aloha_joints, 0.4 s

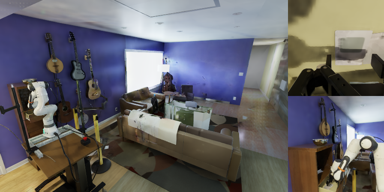R joints -3 8 -3 -147 0 178 1, 551 -60 129, 41 -4 -91, 11 99 0, 68. Camera -2014 610 1016, 56 -78 -28, -81 -58 0
[-0.052, 0.132, -0.054, -2.561, 0.008, 3.111, 0.025, 0.79]

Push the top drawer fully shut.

[-0.088, -0.058, -0.048, -2.634, 0.047, 2.941, -0.073, 0.78]
